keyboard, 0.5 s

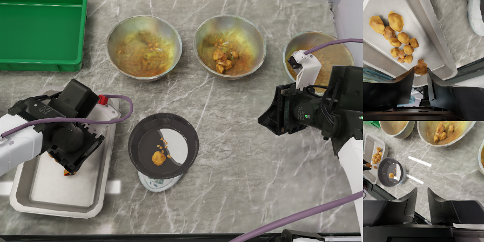R 244 686 295, -49 69 53, 86 31 40, 29. L -185 783 210, 10 99 10, 76 -1 -65, 33. Camera 848, 7 93 37, 100 -8 0

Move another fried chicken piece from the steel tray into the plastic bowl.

L> r1 x2
